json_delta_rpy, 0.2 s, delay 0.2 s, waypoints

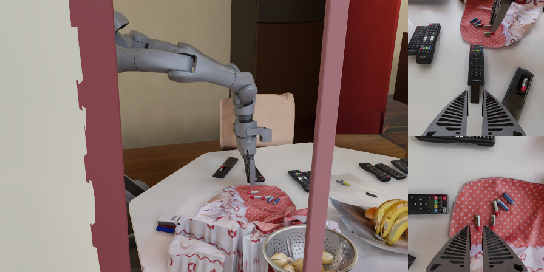R 566 -132 54, 11 -12 -99, 28 -95 15, 27. L 553 115 59, 15 -50 -85, -96 -29 0, 32. Camera 549 -1768 834, -10 93 -34, 99 10 0

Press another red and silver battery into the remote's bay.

{"right": {"position": {"x": 3.8, "y": -3.4, "z": 1.6}, "rotation": {"roll": 0.0, "pitch": -0.1, "yaw": -1.5}, "grip": 0.24}, "left": {"position": {"x": 0.1, "y": 0.0, "z": 0.1}, "rotation": {"roll": -0.1, "pitch": 0.0, "yaw": 0.1}, "grip": 0.28}}
